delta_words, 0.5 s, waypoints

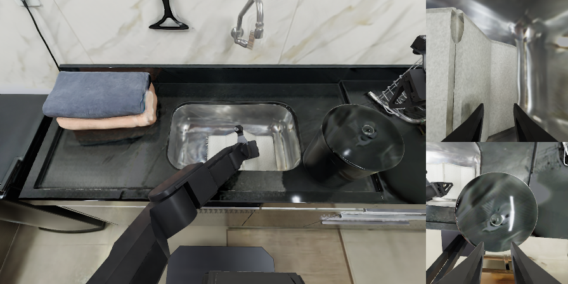R 433 404 316, -1 98 20, 100 0 7, 33. L 163 832 405, 51 75 42, 83 -56 0, 36. Camera 931, -1 88 47, 100 1 0

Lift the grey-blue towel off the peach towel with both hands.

R right 0 close 1 L left 98 up 164 near 22 tipaway 9 ccw 3 tipleft 14
